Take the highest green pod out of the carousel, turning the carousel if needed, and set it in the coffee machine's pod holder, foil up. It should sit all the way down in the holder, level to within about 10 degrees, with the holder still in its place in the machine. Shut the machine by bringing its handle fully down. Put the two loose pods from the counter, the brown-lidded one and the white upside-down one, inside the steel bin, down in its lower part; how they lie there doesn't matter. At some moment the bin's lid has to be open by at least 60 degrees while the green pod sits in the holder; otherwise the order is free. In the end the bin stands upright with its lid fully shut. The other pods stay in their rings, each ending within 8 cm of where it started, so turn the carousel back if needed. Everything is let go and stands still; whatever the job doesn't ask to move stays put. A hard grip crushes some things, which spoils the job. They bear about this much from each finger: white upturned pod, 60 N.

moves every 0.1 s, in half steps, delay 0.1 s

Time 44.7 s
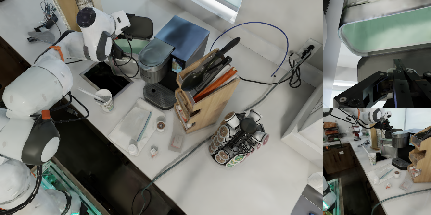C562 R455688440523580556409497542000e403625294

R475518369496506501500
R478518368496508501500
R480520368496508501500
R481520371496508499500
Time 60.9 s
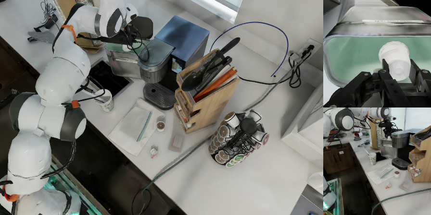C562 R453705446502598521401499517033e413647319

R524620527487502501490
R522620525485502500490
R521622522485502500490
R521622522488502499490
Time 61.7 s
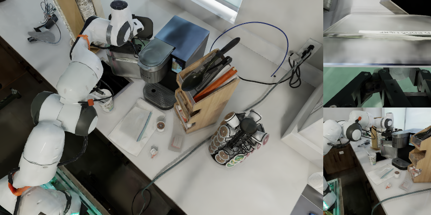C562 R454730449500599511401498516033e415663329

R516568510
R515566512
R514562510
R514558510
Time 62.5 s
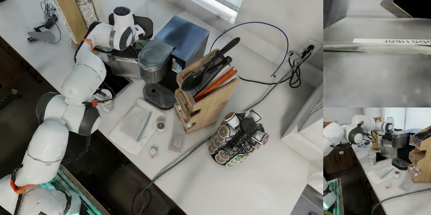C562 R454739449499600508401498516033e415669331

R517552515502504494490
R517548513502504494490
R515542512
R515536512
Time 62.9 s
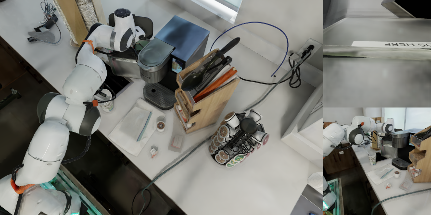C562 R454741449499600508401498516033e415670331

R513534512
R513534512
R512532509
R508522508
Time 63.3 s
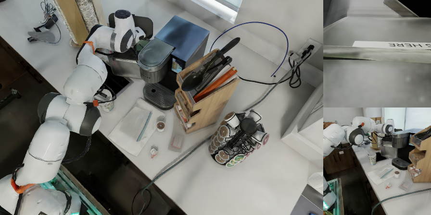C562 R455743450501600508401499516033e415671332

R505510505
R501500504
R499494502
R500494500
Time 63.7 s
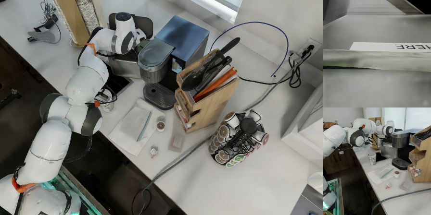C562 R456746451502600509402500518033e416673332

R499496496
R499500496
R500502494
R500502494
R498502493
R497502495
R497502495
R497502495
R497500495
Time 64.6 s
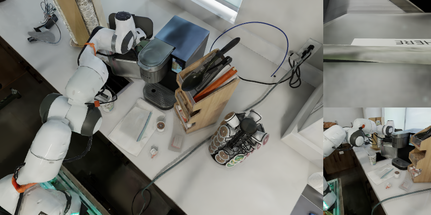C562 R456745451502600509402500518033e415673332

R497500495
hold
hold
hold
R501496498
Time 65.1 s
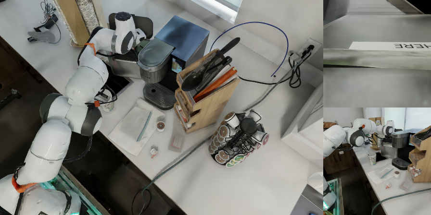C562 R456746451502600508402500518033e415673332

R501496498
R500496500500498500516
R501496498500498500516
R501496498500498500516
R501496498499498502510
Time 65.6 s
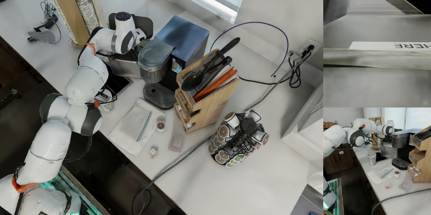C562 R456745451502600508402500518048e415673332

hold
hold
hold
hold
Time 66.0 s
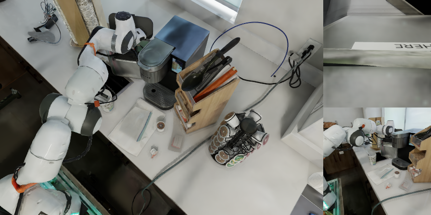C562 R456745451502600508402500518049e415673332

hold
R497500503
R497500505
R497500505
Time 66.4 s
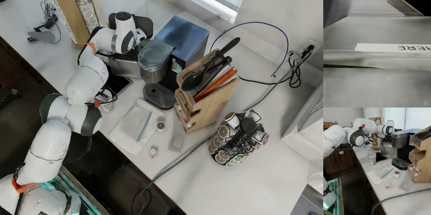C562 R456745450501600507401500517049e415672332

R498452501504502501500
R498404499506502500500
R495362495511502499500
R492338490513502499500
R486334482515500500500
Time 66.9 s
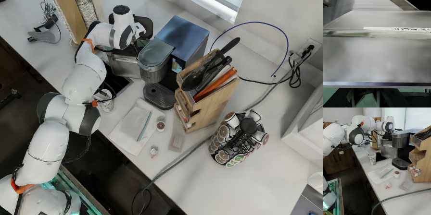C562 R457732452503599512402501517049e415668331

R482342476516500500500
R476352465515500500500
R474358460515502500500
R475396437508504500500
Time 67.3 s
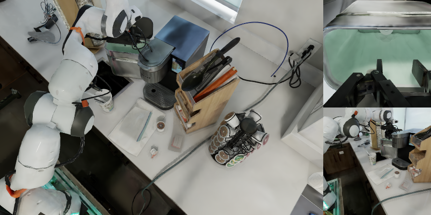C562 R455703450504598522402500517049e413653323

R477432417502508501500
R481464408500510500500
R486492399498512501500
R486506393495516503500
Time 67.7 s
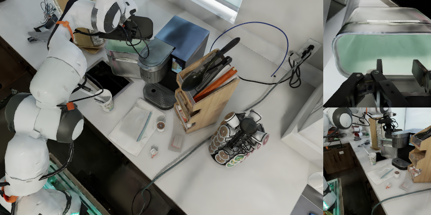C562 R453692441504597522402500518049e411641314

R487514389495516503500
R487516387495518503500
R488514385496518501500
R489512387496520501500
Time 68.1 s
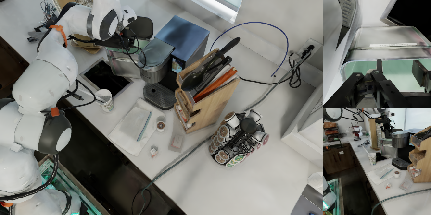C562 R452693427503598517403499522049e408631303

R493514386498520499500
R499516388498522499500
R505518389500522500500
R513524392500522500500
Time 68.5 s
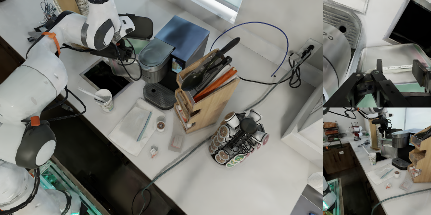C562 R451694410504599512404500529049e402624292

R520526396502524501500
R523528400502524499500
R530532404504526499507
R535536410504526499507
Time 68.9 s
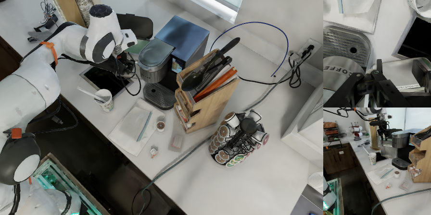C562 R454698396504600509407501537051e398620284

R537536415504526499505
R544540421507526498500
R549542426507528498500
R552542431509528498500
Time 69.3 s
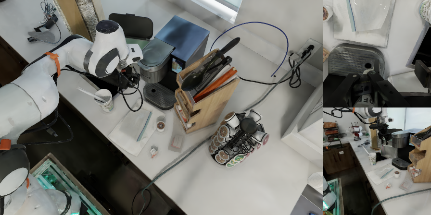C562 R461704384505600507411501546056e396618279

R555544434509528498507
R558544439509528496507
R557544441509528496506
R559544443509528496500
